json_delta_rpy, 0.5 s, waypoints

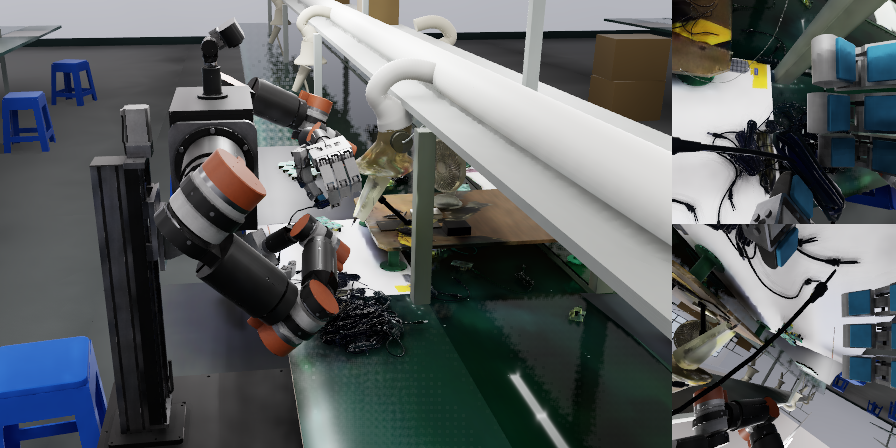R 151 38 74, 72 69 -8, 69 -73 0, 64, tips -100 -56 142, -114 -133 143, -89 -153 141, -62 -169 138. L 277 21 233, 23 -7 -97, 52 -83 18, 5, tips -99 72 132, -89 99 125, -52 94 101, -26 107 90. Camera 42 -1768 838, 13 93 -34, 99 -14 0

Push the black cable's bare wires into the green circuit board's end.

{"right": {"position": {"x": -2.4, "y": 7.7, "z": -0.5}, "rotation": {"roll": 0.1, "pitch": 0.1, "yaw": 0.0}, "grip": 0.39, "thumb": {"thumb_x": 0.2, "thumb_y": -3.2, "thumb_z": -1.7}, "index": {"index_x": 6.3, "index_y": 9.1, "index_z": -2.4}, "middle": {"middle_x": 6.0, "middle_y": 9.4, "middle_z": -2.3}, "ring": {"ring_x": 5.7, "ring_y": 9.6, "ring_z": -2.5}}, "left": {"position": {"x": -0.1, "y": 0.0, "z": 0.1}, "grip": 0.02, "thumb": {"thumb_x": -0.4, "thumb_y": -0.2, "thumb_z": 0.1}, "index": {"index_x": -0.4, "index_y": 0.6, "index_z": 0.4}, "middle": {"middle_x": 0.3, "middle_y": -0.6, "middle_z": -0.8}, "ring": {"ring_x": 0.2, "ring_y": -0.4, "ring_z": -0.9}}}
